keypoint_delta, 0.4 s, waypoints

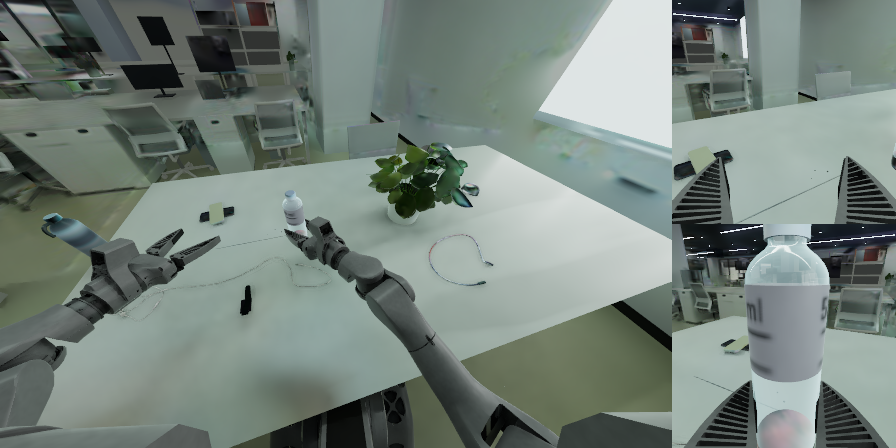R -140 479 455, -64 26 72, 75 0 66, 65. L -416 429 371, 21 26 94, 98 0 -22, 119. Base. Camera 629, 0 71 70, 100 0 0

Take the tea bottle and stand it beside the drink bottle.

R473501502523501516458501466 L552488509537499462544499514 B500500500
